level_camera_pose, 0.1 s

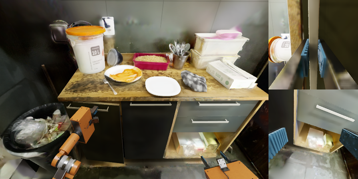R 395 643 323, 0 38 92, 95 -29 12, 88. L -214 506 516, 25 4 97, 0 100 -4, 11. Base. Camera 456, 0 58 81, 100 0 0
R599661331500538592595471512088 L447627379525504597500600496011 B500500500

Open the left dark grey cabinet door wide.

L446627377529504596499600496000
